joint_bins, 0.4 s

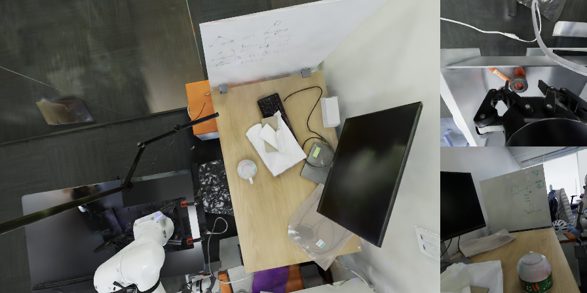R joints -76 100 -1 -65 8 170 3, 137 -572 -279, 4 -8 -100, 100 5 4, 80. Camera 401 348 1142, 0 4 -100, 99 -17 -1

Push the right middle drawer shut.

106 89 144 68 123 156 102 226
